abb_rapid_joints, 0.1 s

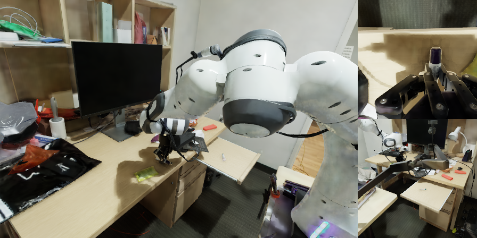R joints 49 65 -52 -108 78 136 -43, 608 -30 17, 9 -1 -100, 6 100 -1, 17. Camera 178 585 590, 47 -78 -42, -83 -55 10
MoveAbsJ [49.0,65.2,-51.7,-108.0,77.5,136.0,-42.5], vmax, fine, tool0;
g_MoveTo 17.3;

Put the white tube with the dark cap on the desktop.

MoveAbsJ [49.2,65.0,-51.7,-108.2,77.4,135.8,-42.4], vmax, fine, tool0;
g_MoveTo 0.2;
